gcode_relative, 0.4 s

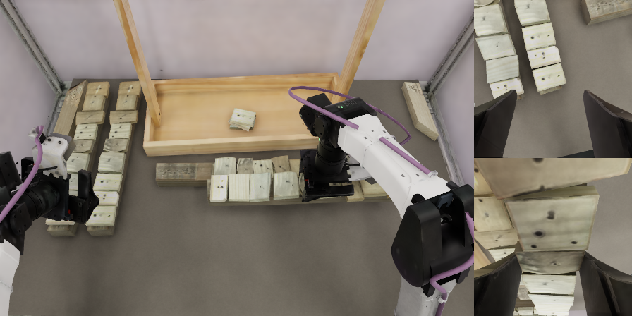R 350 -147 121, -3 -7 -100, -100 -2 3, 61. L 289 343 196, 70 -18 -69, -24 -97 1, 80. Camera -20 6 875, 51 1 -86, 1 -100 -1

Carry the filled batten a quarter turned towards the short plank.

T1 G91 G1 X11.5 Y-25.4 Z5.8 A0.1 B-0.1 C15.2 S19.1
T2 G91 G1 X0.0 Y0.0 Z0.0 A0.0 B0.0 C0.0 S80.1
